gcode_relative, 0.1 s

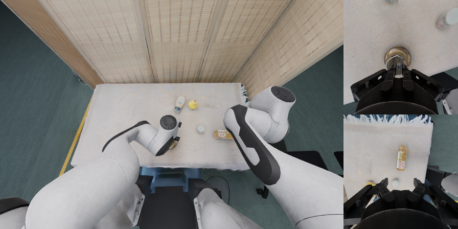R 430 -335 256, 0 1 -100, -100 -9 0, 78. L 367 14 118, 0 0 -100, -32 -95 0, 15. Camera 223 -11 875, 38 3 -92, 5 -100 -1

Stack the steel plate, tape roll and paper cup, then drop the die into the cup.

T1 G91 G1 X0.0 Y0.0 Z0.0 A0.0 B0.0 C0.0 S78.4
T2 G91 G1 X-0.5 Y3.1 Z0.1 A0.0 B0.0 C0.0 S0.0
